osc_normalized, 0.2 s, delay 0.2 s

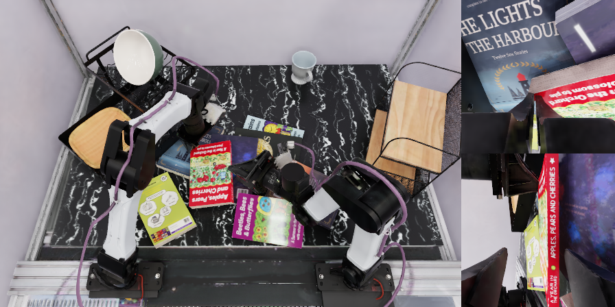R 276 5 95, 64 74 -20, 6 -31 -95, 67. L 381 148 52, 9 -4 -99, -63 -77 -3, 0. Camera -172 10 975, 50 1 -86, 1 -100 -1

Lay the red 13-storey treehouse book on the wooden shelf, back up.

[0.039, 0.109, -0.027, 0.002, 0.000, 0.030, -0.54, 0.009, 0.005, -0.002, 0.000, 0.000, 0.000, 1.00]
